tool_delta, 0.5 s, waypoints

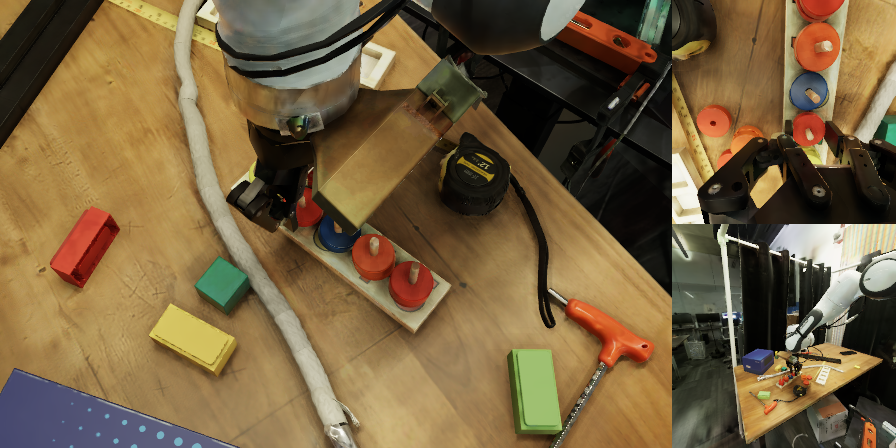R -30 519 285, 0 100 0, -64 0 -77, 35. Camera 546, 0 89 45, 100 0 0

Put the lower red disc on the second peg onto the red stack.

R517498438500500500489
